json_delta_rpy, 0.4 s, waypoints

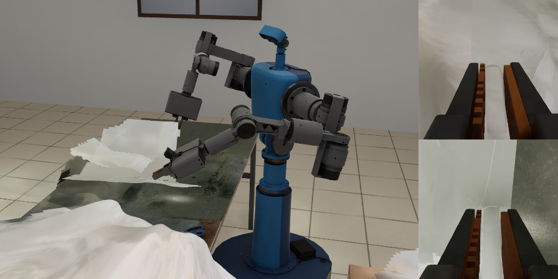R 421 -99 255, 28 -7 -96, -90 31 -29, 8. L 653 493 330, 82 -31 -48, -35 -94 1, 8. Camera 947 1737 904, -32 -88 -34, -94 34 0

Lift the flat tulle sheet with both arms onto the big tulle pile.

{"right": {"position": {"x": 53.2, "y": 43.6, "z": -45.1}, "rotation": {"roll": 5.0, "pitch": -4.4, "yaw": 3.9}, "grip": 0.00}, "left": {"position": {"x": 27.5, "y": 46.3, "z": -9.7}, "rotation": {"roll": -0.6, "pitch": -1.3, "yaw": 2.5}, "grip": 0.00}}
